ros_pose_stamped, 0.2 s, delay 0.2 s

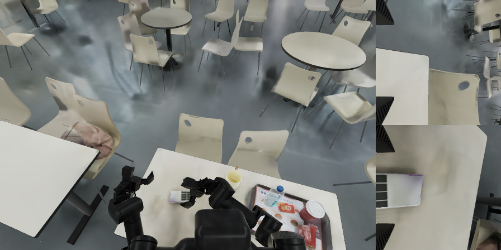R 370 132 35, 3 64 -77, 100 -3 0, 108. L 489 346 146, 81 -21 -55, -26 -96 -3, 108. Camera -55 78 1170, 66 0 -75, -1 -100 -1
right_pose: {position: {x: 0.3698, y: 0.1322, z: 0.0353}, orientation: {x: -0.675, y: -0.654, z: -0.247, w: 0.236}}
right_gripper: {position: 0.1078}
left_pose: {position: {x: 0.4887, y: 0.3458, z: 0.1465}, orientation: {x: 0.872, y: -0.124, z: 0.472, w: 0.051}}
left_gripper: {position: 0.1078}

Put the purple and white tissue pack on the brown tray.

right_pose: {position: {x: 0.3721, y: 0.1308, z: 0.0242}, orientation: {x: -0.675, y: -0.654, z: -0.247, w: 0.238}}
right_gripper: {position: 0.0626}
